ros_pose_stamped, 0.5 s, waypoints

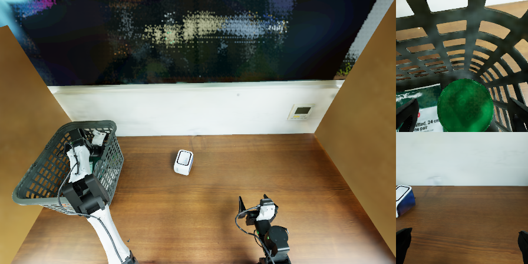R 243 -224 179, 99 12 -10, 11 -99 -6, 100. L 535 508 141, 60 -10 -79, -14 -99 2, 90. Camera -48 -7 894, 69 1 -73, 0 -100 -2
right_pose: {position: {x: 0.2434, y: -0.2241, z: 0.1789}, orientation: {x: -0.740, y: -0.021, z: -0.670, w: 0.060}}
right_gripper: {position: 0.0998}
left_pose: {position: {x: 0.5354, y: 0.5079, z: 0.1412}, orientation: {x: 0.945, y: -0.066, z: 0.320, w: 0.031}}
left_gripper: {position: 0.0903}

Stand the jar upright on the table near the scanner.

right_pose: {position: {x: 0.2434, y: -0.2241, z: 0.1790}, orientation: {x: -0.740, y: -0.021, z: -0.670, w: 0.060}}
left_pose: {position: {x: 0.5349, y: 0.5069, z: 0.1091}, orientation: {x: 0.950, y: -0.057, z: 0.305, w: 0.025}}
